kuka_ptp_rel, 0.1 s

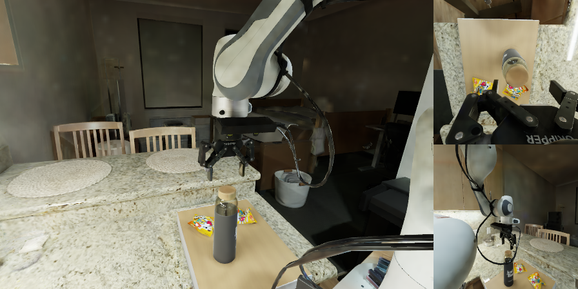R joints 26 -12 -16 -153 -3 141 29, 404 80 187, -1 1 -100, 25 97 1, 89. Camera -4 403 443, 78 -55 -30, -57 -82 2

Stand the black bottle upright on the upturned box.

PTP_REL {A1 -0.01, A2 -0.17, A3 -0.01, A4 0.05, A5 -0.03, A6 -0.22, A7 0.00}
GRIP(89.0)
